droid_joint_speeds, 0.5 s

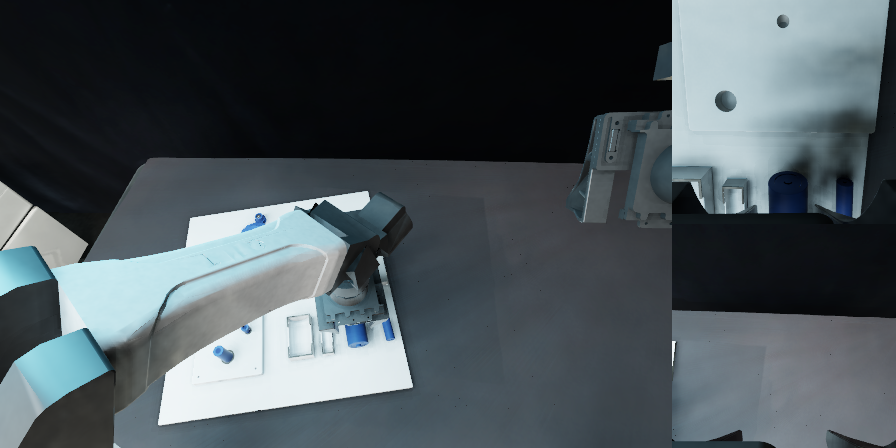R joints 0 73 72 -41 0 0, 342 -253 233, 74 -1 -67, -1 -100 1, 73. L joints -38 107 71 -48 -8 -50, 253 41 32, 18 5 -98, 21 -98 -1, 49. Camera 90 9 561, 56 12 -82, 7 -99 -9

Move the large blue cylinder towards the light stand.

[0.00, 0.00, 0.00, 0.00, 0.00, 0.00, 0.01, 0.00, -0.03, -0.01, 0.00, -0.01, -0.01, 1.00]
